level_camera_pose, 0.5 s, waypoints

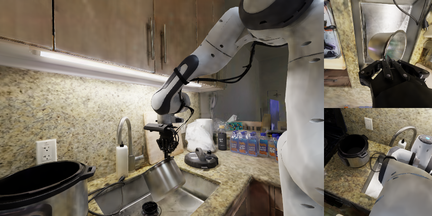R 21 239 659, 2 100 0, -72 1 69, 7. Camera 541, 0 -1 100, 100 3 0
R505560415502600500428501569007

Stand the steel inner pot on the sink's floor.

R515581428500600500429500570000
